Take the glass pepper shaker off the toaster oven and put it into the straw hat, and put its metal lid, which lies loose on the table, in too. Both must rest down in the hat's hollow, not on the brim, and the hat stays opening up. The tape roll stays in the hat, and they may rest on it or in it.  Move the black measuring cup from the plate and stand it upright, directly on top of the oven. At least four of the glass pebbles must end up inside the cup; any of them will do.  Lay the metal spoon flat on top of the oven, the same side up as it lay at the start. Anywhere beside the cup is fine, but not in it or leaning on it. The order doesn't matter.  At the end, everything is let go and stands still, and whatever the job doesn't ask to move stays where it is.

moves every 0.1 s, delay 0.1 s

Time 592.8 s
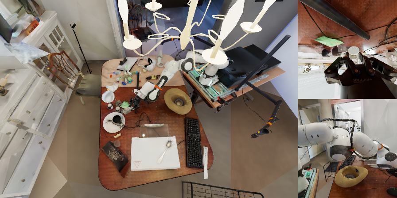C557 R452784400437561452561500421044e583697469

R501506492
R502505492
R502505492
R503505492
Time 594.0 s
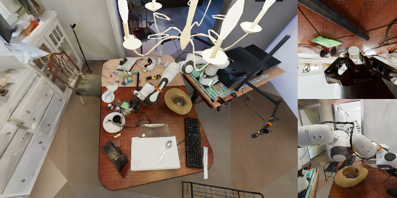C557 R452785398437562453561501421044e584700465

hold
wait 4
R500501498499501499490
R499503496499503499490
R498505495499504499490
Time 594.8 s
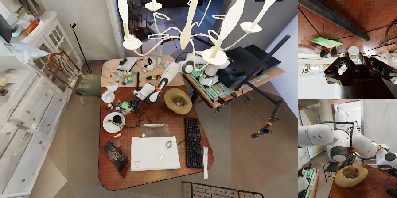C557 R452786398438562452561500420044e584700465

R497506495499505500490
R496507494499505500490
R495506494499506500490
R495506495499505500490
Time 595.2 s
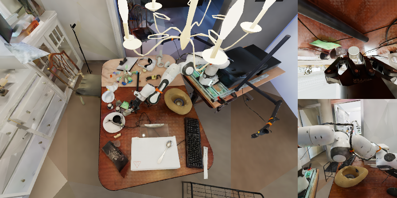C557 R452788397437563454558498419044e585702463

R494505495499505500490
R494505496499504501490
R494505497500503501490
R495503498
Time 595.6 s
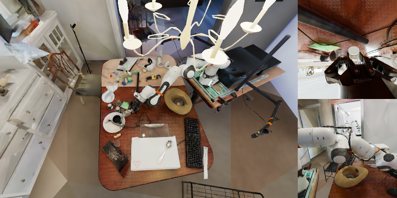C557 R452790396437563456555497417044e587706460

R496501498
R496498498
R497497498
R497496498
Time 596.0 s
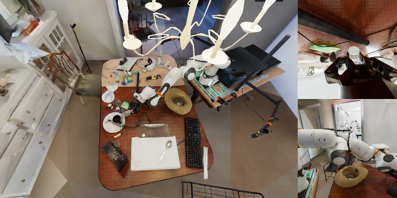C557 R451792396436563456555498416044e589710458

R498497499
R498498498
hold
hold
